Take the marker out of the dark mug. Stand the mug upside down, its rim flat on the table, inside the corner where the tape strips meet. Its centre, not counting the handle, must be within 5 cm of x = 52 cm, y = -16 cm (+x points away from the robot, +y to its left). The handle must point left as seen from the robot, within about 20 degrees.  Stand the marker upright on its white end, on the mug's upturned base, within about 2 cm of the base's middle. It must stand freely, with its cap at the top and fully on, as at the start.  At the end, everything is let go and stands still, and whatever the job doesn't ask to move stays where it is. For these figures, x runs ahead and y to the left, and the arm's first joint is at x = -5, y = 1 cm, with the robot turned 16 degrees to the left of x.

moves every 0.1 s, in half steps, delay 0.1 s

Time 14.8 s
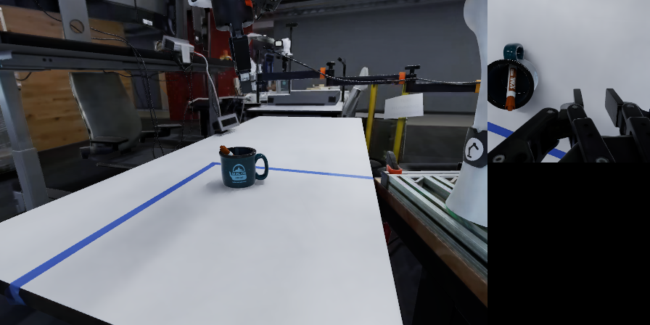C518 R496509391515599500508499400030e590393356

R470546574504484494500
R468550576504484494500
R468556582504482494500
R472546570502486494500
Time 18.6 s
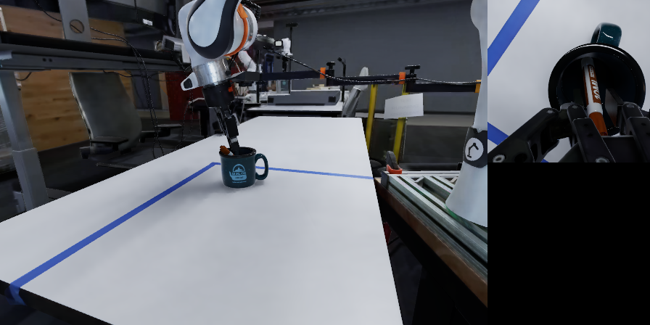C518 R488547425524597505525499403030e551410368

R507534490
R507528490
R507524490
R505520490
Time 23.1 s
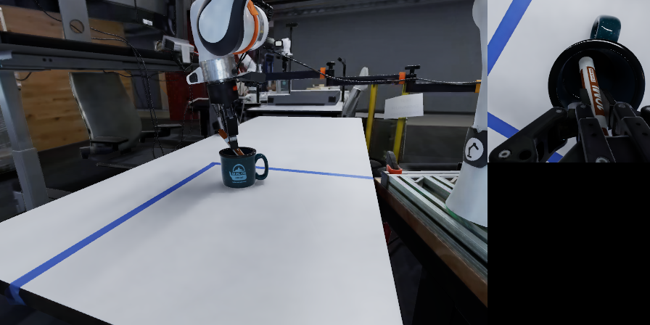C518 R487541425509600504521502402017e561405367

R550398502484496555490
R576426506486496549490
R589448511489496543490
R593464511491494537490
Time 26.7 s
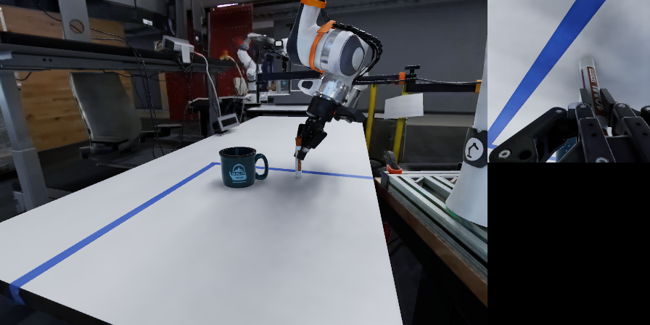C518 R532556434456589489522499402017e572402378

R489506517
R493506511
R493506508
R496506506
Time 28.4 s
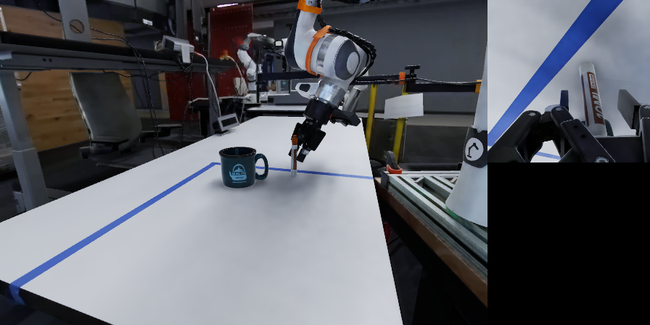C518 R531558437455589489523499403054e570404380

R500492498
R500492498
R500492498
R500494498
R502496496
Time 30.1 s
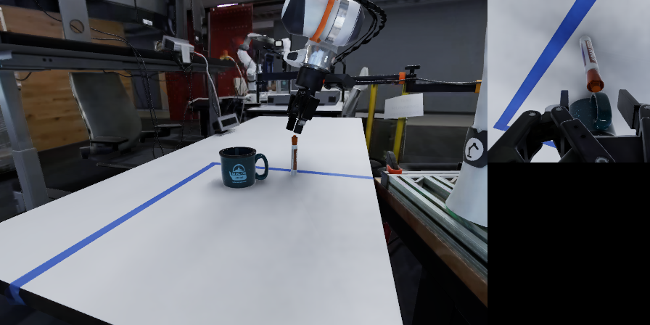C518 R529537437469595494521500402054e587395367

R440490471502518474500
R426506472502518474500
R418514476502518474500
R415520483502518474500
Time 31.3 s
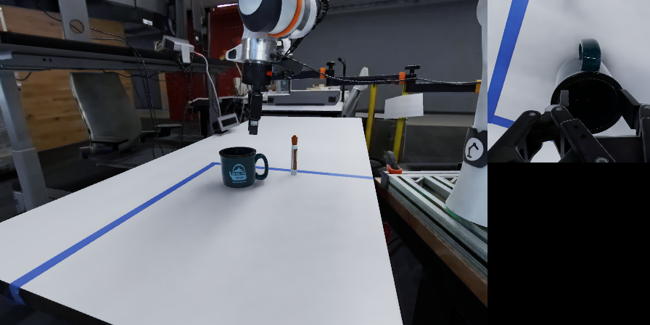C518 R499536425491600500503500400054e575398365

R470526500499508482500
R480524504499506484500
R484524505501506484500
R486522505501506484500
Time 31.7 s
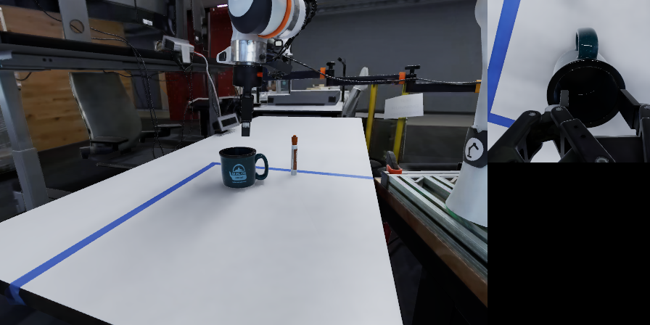C518 R495537424494600499501499400054e571399365

R484522503501508484500
R482522501499508484500
R484524503499506484500
R490522505501504484500
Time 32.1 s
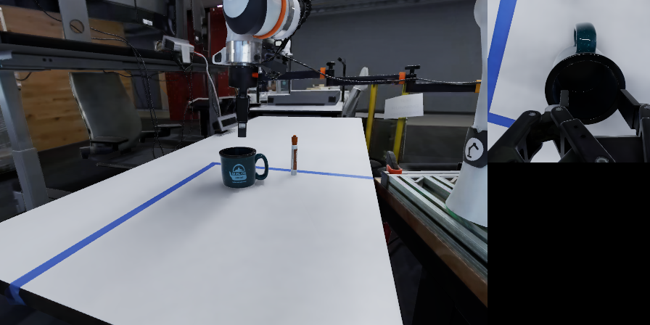C518 R493537423496600499500499400054e570400366

R494522506501504486500
R498522506501504486500
R500520506501504488500
R502520506501504488500
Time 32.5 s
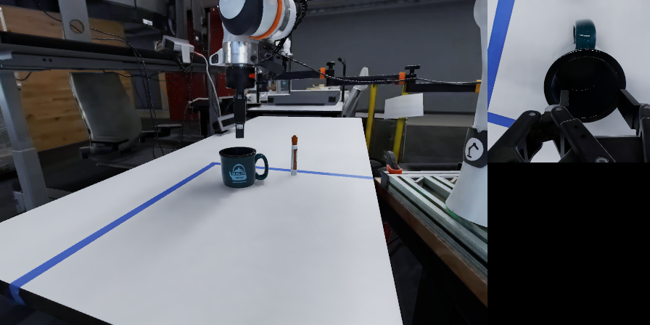C518 R492537423496600499500499400054e568400366

R502518506501504488500
R500518506501504490500
R498512506501504492500
R500508506
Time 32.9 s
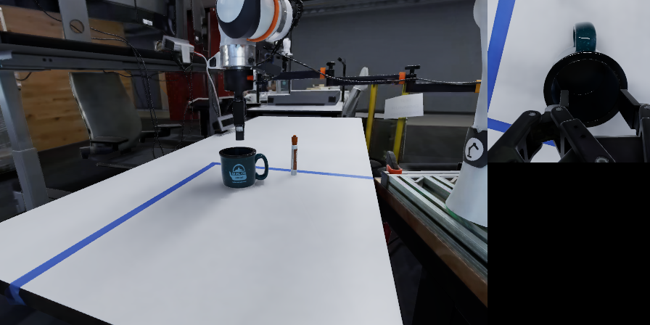C518 R492539423501600499498499400054e566401366

R502502504
R504498504
R504496500
R504494498
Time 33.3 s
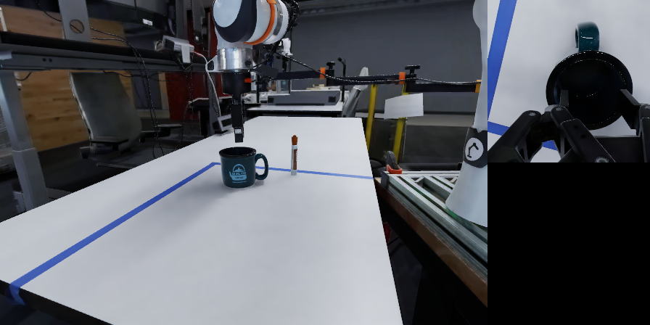C518 R492540424502600499497500400054e564402367

R502496496
R502496496
R502496496
R502496496
R502496496
R502496496
R502496496
R502496496
R504498496
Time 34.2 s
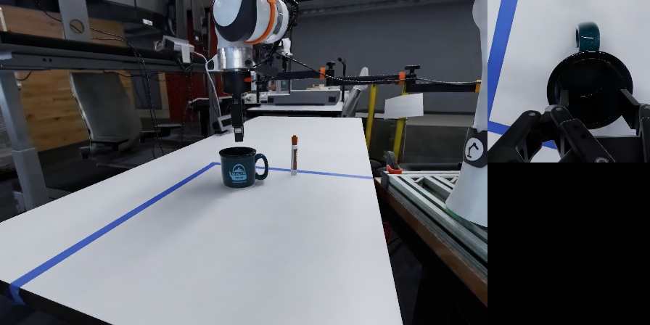C518 R491540424502600499497500400054e565402367

R504500496
R504502498
hold
hold
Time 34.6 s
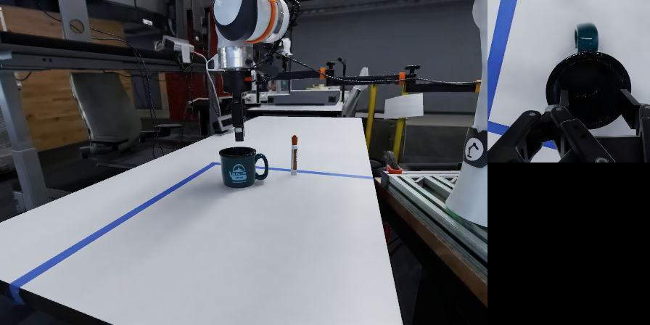C518 R492539424502600499497499400054e565402366

hold
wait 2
R516502501
R534504501502498502500
R562510501
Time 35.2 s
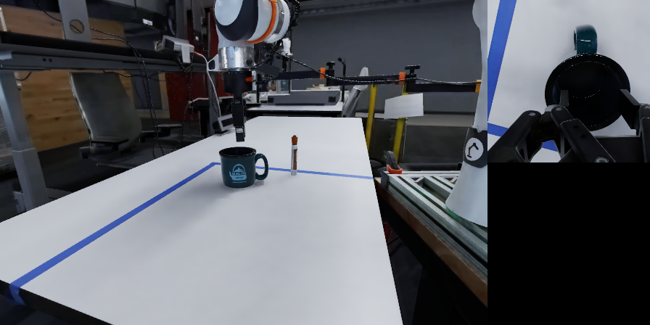C518 R494540423503600499497499400054e566401366

R580514502502496506500
R566510503502496506500
R554528502501496514500
R540542503503496518500
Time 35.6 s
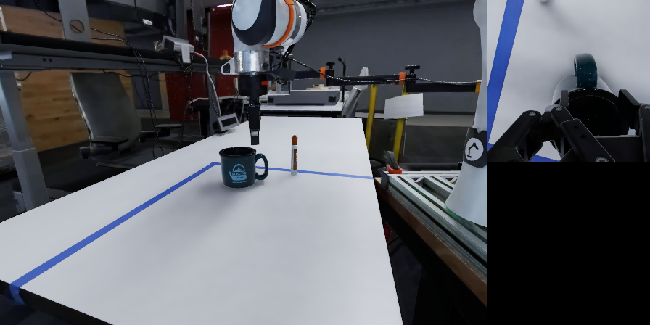C518 R504542423502600499498499400054e570400366

R532552500500496522500
R522540502501498516500
R506540504501498514500
R493540508501500514500
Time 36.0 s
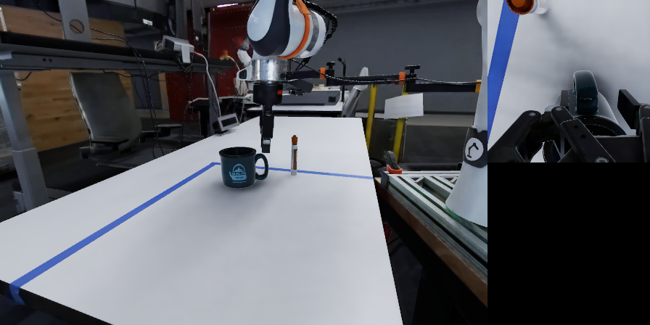C518 R509548422494600499499499400054e570400367

R487542509501500514500
R489544511503500512500
R491542513503500510500
R493532511502500506500
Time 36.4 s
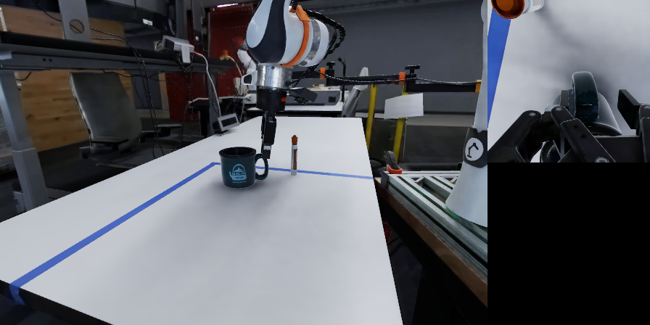C518 R508552422487599499499499400054e569401369

R493530511502500506500
R491528511502500506500
R491530513501500508500
R491532511501500508500
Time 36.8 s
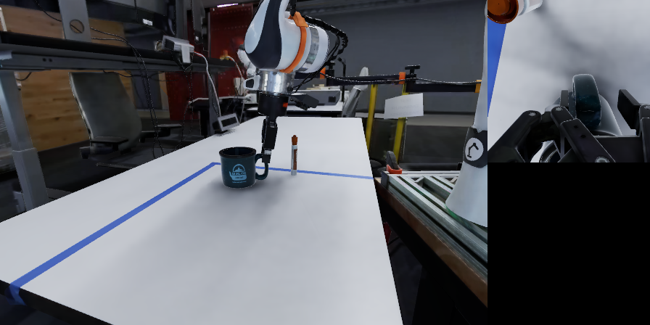C518 R508555422485599499499499400054e567402370

R493528513
R493522513
R491516513
R489514511
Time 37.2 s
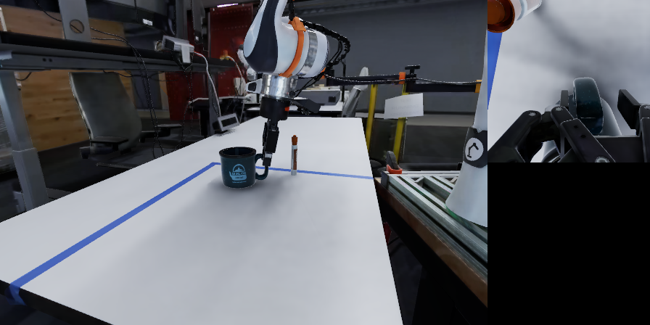C518 R508556422484599499499499400054e566403372

R489514511
R489514511
R491512511
R491510509
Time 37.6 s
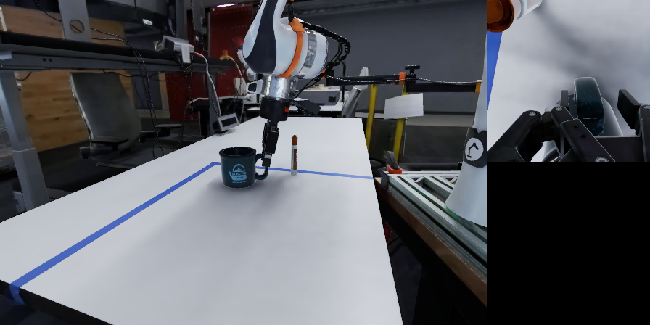C518 R508557422483598499499499400054e565403372

R493506508
R496502504
hold
hold
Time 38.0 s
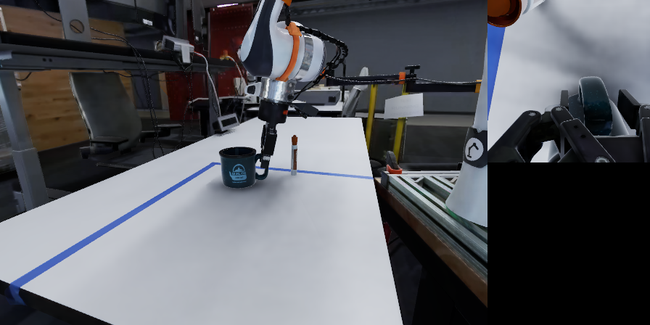C518 R507558424482598500499499400054e564404374

hold
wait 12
R500498498500500500460
R502498498500500500460
R502500498500500498460
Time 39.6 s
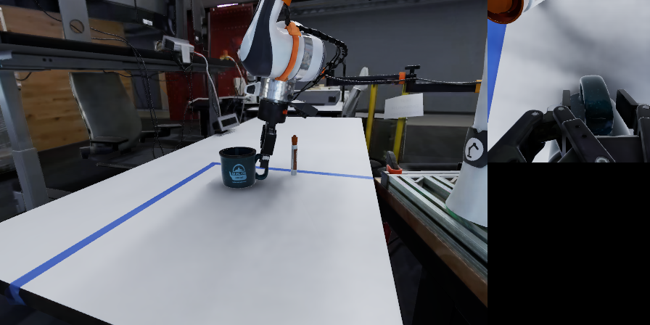C518 R507558424482598500499500400042e564404374

R502500496500500498460
R502500498500500498467
R502500498500500498474
R502500498500500498474
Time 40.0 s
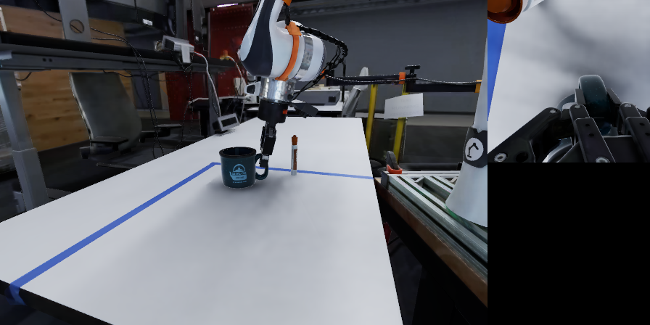C518 R507558424482598500499500400026e564404373

R502500498500500498474
hold
hold
hold
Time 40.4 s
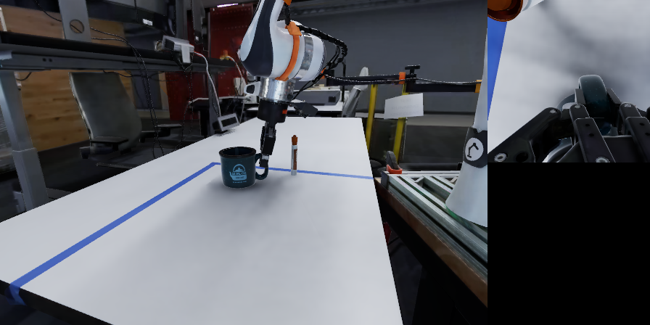C518 R507558424483599500499500400026e564404373

hold
hold
hold
hold
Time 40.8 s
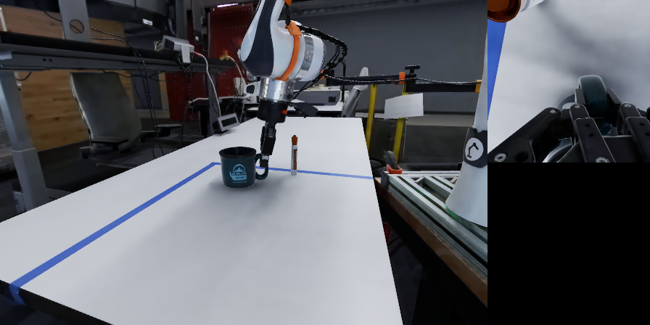C518 R507558423483599500499500400026e564404373

hold
R500480500500498498490
R500458500500496496490
R496444500499490486490
R488434499500486478490
R474430498502482470490
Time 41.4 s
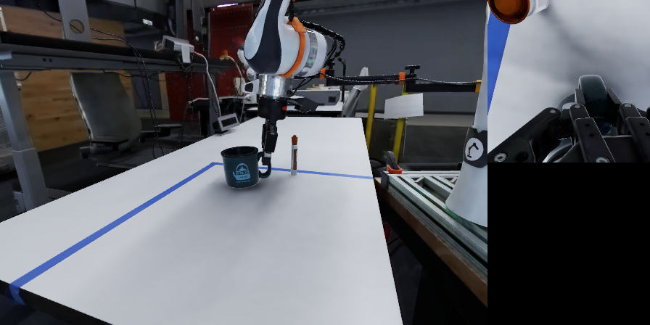C518 R509555422492600498504499400026e566402370

R462432499505478466490
R452438500509476465490
R448444502509474463490
R442448501511474463490
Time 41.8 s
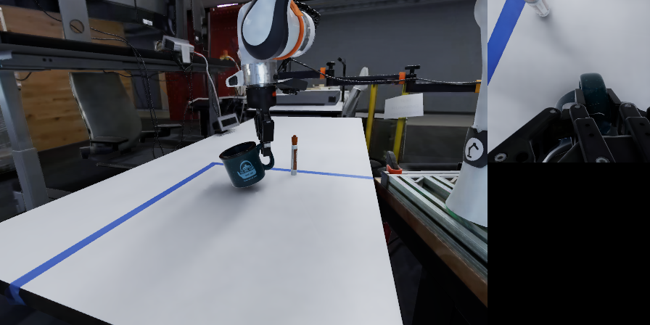C518 R508547419513599500517498402026e567401366

R440452501513474463490
R434460499515474461490
R432466497517474461490
R428472492517472459490
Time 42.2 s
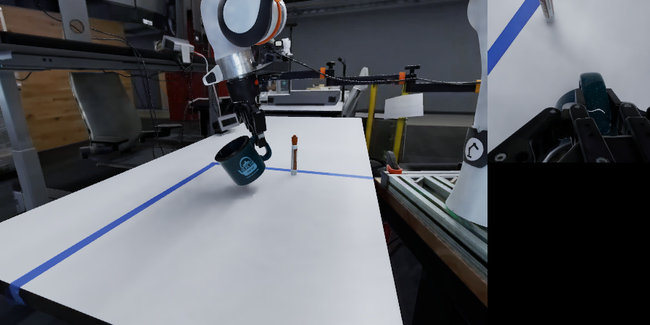C518 R504540416532594509531499405026e563402363

R427476488519472459490
R423480482519472459490
R421482478521472462490
R422486476521472462490
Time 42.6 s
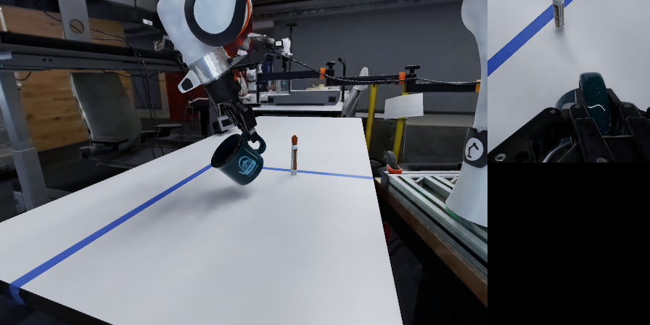C518 R499536412549584524544500410026e554407358

R424488472523472462490
R426492470523472462490
R428496468525472462490
R430502466527472462490
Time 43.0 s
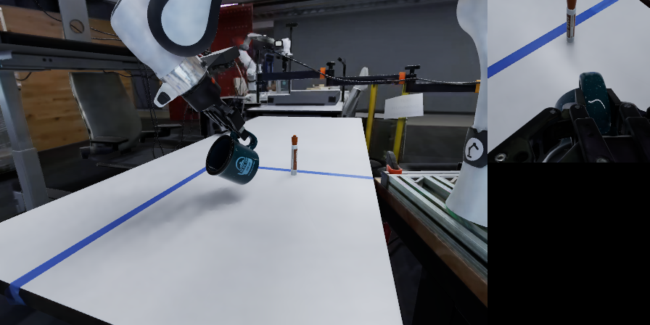C518 R493533408559570541557500418026e545414353

R434504467527472462490
R438508467529472462490
R442510469529472464490
R446514472531472464490
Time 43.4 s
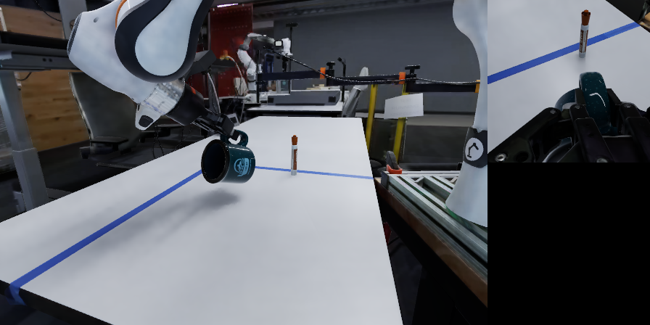C518 R487533404562551559568501427026e536422345

R452516472533472466490
R458524475530476470490
R464530475528478472490
R471534480520486479490
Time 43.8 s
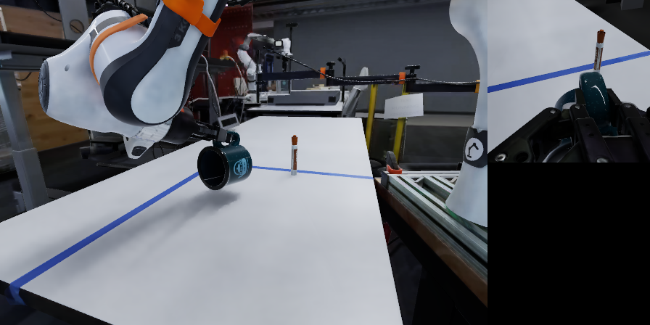C518 R483533401559534573577502436026e531430339

R477534484513492485490
R481532488509496489490
R485528491505498492490
R487526491502500494490
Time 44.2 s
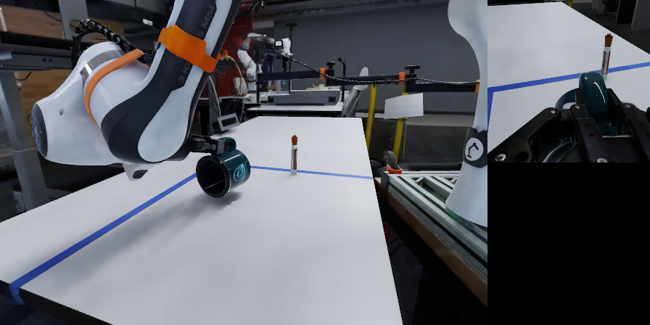C518 R481538400557524579581502441026e528438335

R489526489
R491528489
R493526489
R493522489
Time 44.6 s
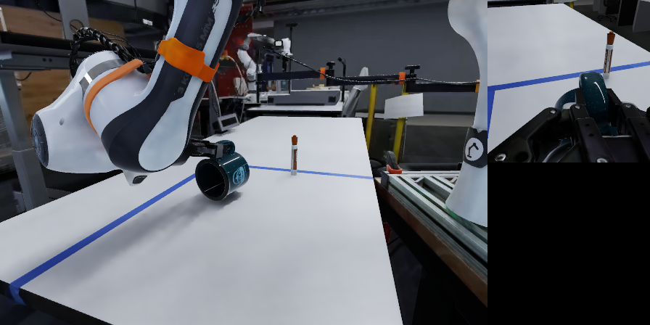C518 R481539400557524579581502441026e527439335

R493520489
R493516487
R493516487
R495516490
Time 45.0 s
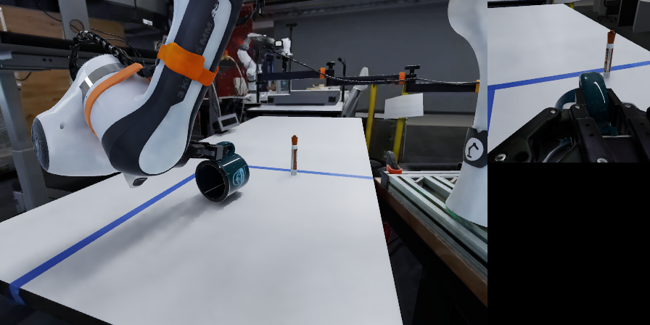C518 R480540400556523579581502442026e526441335

R497514490
R499514492
R498514494
R500514496494500498490
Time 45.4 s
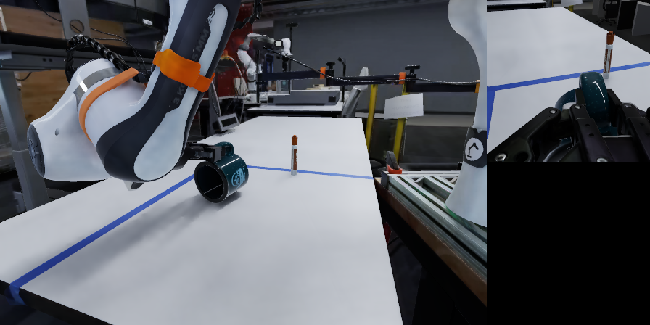C518 R480540399557521579581502441026e526442335

R500514496494500498490
R500514496494500500490
R502514496
R502514496
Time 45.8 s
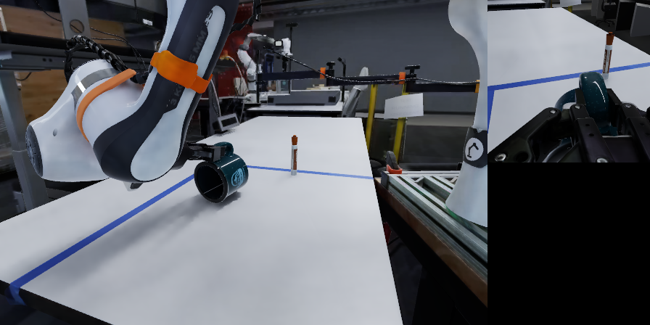C518 R479540400558521579581501441026e525443335

R502514494
R502514494
R502506494496500500514
R502500494496500500507
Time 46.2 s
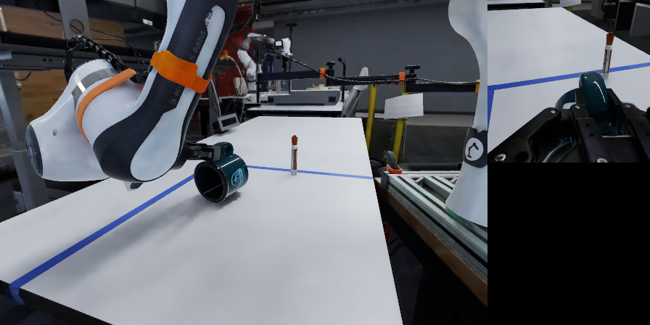C518 R479540400558521579581501441026e525443335

R502500496490500505507
R502500498485500511500
R504500502474500520500
R508498505466502527500
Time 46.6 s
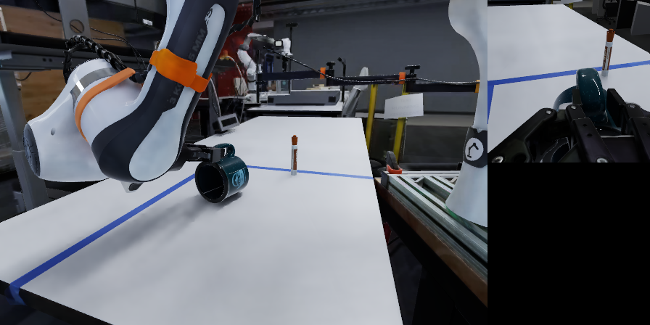C518 R478541399557525578581500442032e526440336

R516494505457502533500
R524492502453502534500
R528492500449502536500
R530492496449500536500
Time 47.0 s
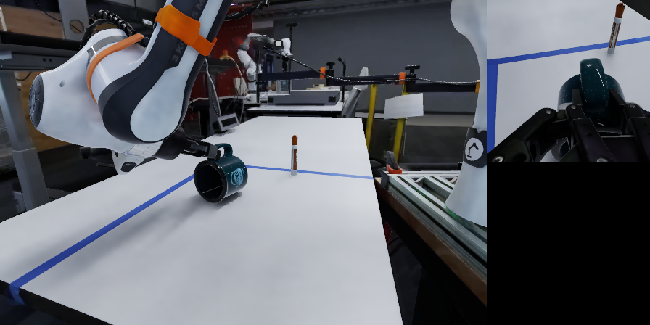C518 R476542401552548571581500441032e531431342

R533494495449500536500
R533494491451500536500
R533496489451502536500
R533496489451502536500
